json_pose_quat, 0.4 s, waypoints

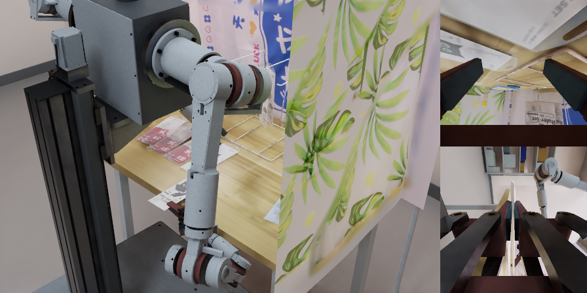R 52 -55 20, 1 100 1, 0 -1 100, 3. L 427 125 16, 35 -66 -66, 84 54 -9, 78. Camera -716 -1126 1104, 56 62 -55, 74 -67 0
{"right": {"position": [0.052, -0.055, 0.020], "rotation": [0.005, 0.002, 0.704, 0.710], "gripper": 0.003}, "left": {"position": [0.427, 0.125, 0.016], "rotation": [0.340, 0.421, 0.808, -0.232], "gripper": 0.078}}

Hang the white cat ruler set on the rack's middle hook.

{"right": {"position": [0.108, -0.049, 0.077], "rotation": [0.120, -0.077, 0.719, 0.680], "gripper": 0.000}}
